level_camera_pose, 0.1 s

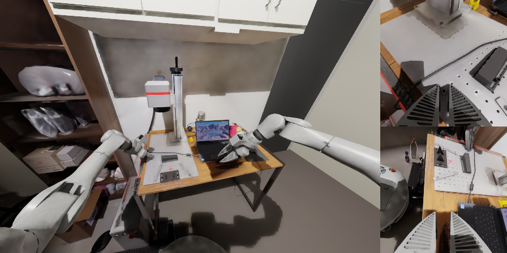R 190 495 478, -55 82 19, -16 -33 93, 27. L -297 616 617, 28 84 47, 84 2 -54, 17. Base. Camera 656, 0 50 87, 100 0 0
R548624369445582519484467593027 L426654404528584547584502446017 B500500500

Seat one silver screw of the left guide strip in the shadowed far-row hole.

R548624369445582519484467593028 L426653404528584547584502446018
